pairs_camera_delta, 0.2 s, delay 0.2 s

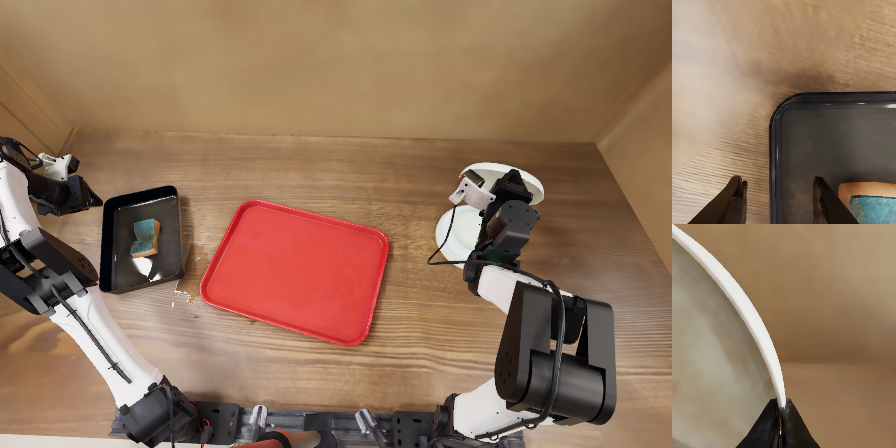R 364 -102 712, 43 -79 44, -1 -49 -87, 3. L -591 -49 837, 9 17 98, 95 -32 -3, 31. Camera 797, -1 -49 -87

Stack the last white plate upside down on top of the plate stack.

R: position x=-1 y=+14 z=+26 rotation rx=+0.2 ry=+0.1 rz=+0.2 grip=-3 | L: position x=-4 y=+9 z=+25 rotation rx=-0.1 ry=-0.1 rz=+0.0 grip=-1
